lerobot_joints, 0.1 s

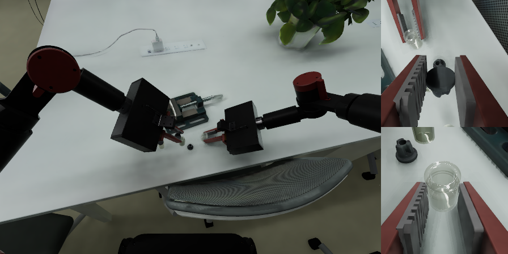R joints -23 101 -65 -16 36 -53 69, 519 -57 17, 4 81 -58, 100 -5 0, 19. L joints -125 -97 125 -77 -46 85 61, 476 38 105, -2 -64 -77, -97 19 -14, 18. Camera 249 14 533, 51 -2 -86, 0 -100 2
{"right_j1.pos": -22.6, "right_j2.pos": 100.5, "right_j3.pos": -65.4, "right_j4.pos": -16.0, "right_j5.pos": 35.6, "right_j6.pos": -52.7, "right_j7.pos": 68.6, "right_grip.pos": 28, "left_j1.pos": -125.5, "left_j2.pos": -97.5, "left_j3.pos": 124.8, "left_j4.pos": -77.4, "left_j5.pos": -46.1, "left_j6.pos": 84.8, "left_j7.pos": 61.1, "left_grip.pos": 25}

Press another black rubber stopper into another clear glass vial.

{"right_j1.pos": -22.6, "right_j2.pos": 100.5, "right_j3.pos": -65.4, "right_j4.pos": -16.0, "right_j5.pos": 35.6, "right_j6.pos": -52.7, "right_j7.pos": 68.6, "right_grip.pos": 21, "left_j1.pos": -119.6, "left_j2.pos": -100.5, "left_j3.pos": 120.5, "left_j4.pos": -75.7, "left_j5.pos": -47.6, "left_j6.pos": 74.6, "left_j7.pos": 63.4, "left_grip.pos": 7}
